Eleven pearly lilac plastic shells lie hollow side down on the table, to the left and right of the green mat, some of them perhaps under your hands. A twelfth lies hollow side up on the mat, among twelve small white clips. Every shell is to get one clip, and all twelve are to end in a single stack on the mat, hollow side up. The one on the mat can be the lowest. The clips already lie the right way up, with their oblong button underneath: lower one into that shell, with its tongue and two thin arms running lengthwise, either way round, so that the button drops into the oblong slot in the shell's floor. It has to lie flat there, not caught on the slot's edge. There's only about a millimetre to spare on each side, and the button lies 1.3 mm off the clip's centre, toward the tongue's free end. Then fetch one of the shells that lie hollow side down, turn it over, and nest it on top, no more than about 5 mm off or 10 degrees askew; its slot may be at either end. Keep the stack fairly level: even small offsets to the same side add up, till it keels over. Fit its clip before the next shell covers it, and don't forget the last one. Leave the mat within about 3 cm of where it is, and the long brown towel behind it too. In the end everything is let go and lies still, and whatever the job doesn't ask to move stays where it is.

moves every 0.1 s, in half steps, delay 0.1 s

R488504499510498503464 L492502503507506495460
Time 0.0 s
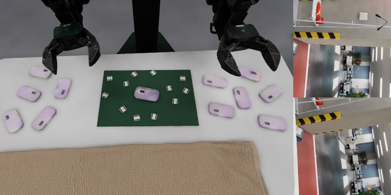C563 R452596314519504402403513481095e432579463 L573594307516504401401497484095e578583457

R474508497519496508465 L485506506513514491460
R452502495525494513469e407484484 L476508514518520486460e564476505
R442506494531494515483e391480470 L474512517522524482460e572472502
R437508491532492520500 L466514518524528480469
R433508489533492516500 L464514518524526480479
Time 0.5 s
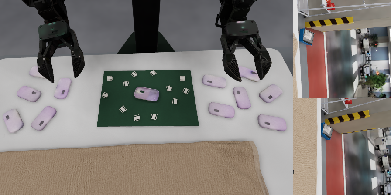C563 R442602314523532408403509479060e417577457 L566597310499521402401511503040e589579457

R425510488533494516500 L464514518524526480489
R425510486532494518500 L464512518522528482500
R427512486532492518500 L466510515522526482500
R425516484532494518500 L466516515522526480500
R425520484535494516500 L464512512522528480500
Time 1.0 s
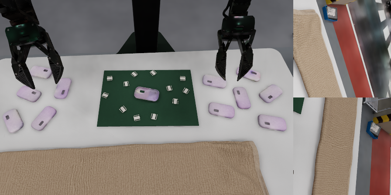C563 R425609313522563426403504474060e401573439 L557604316483544412407523530030e601573449

R429520484535494516500 L462516514522528482500
R429522484535494516500 L463514512522528482500
R435526487535492514500e440430407 L462518514522528482500
R435530489537492514500e441416409 L464514512520526480500
R428534492536494518500 L464516512522526480500
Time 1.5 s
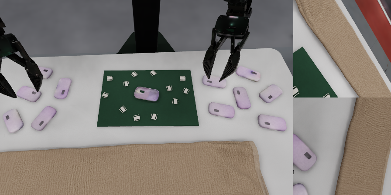C563 R409617311517586452405501469060e388561415 L549610321473566430422527556030e610570431

R432534493537492516500 L463516512522528482500
R434534493537492516500 L467518509522528482500
R430536493538494518500 L469522511524528480500
R436536493538494518500 L469522509522528480500
R434536493536492518500e537444399 L469522509522526480500
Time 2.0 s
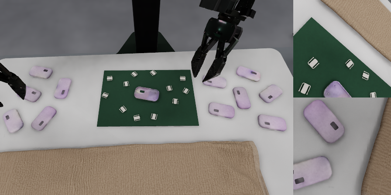C563 R393627311507598484407501463060e386545393 L540617326470583454443523579030e611564409

R439536491537492516500e553456399 L471526511522526480500
R454522495523496512500 L480512502511516489500e495464437
R478504496507500509500 L484514502513516487500e493458437
R492498499 L481522508520522484500
L484514502513516487500
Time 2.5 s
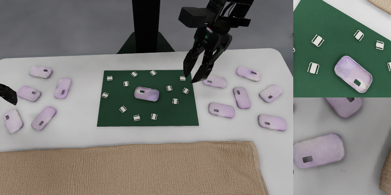C563 R385632310500600500409500459060e393538378 L534623329474593475461513591030e608556391

L488512501509514489500
L485518508513516487500
L483518506513518487500
L490510499507510493500e486466464
Re496488498 L494508497507508495500e487468470
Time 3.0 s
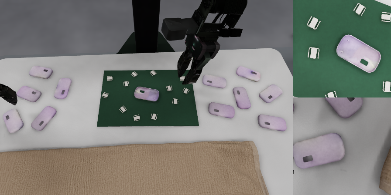C563 R385632310500600500409500460060e393538378 L530626331480597488473507596030e602549379

Re496486498 L494508499507508493500
R496498500 L492508501507510493500
L492510503507510493500
L494510501507508493500
L492510503507508495500e479470472
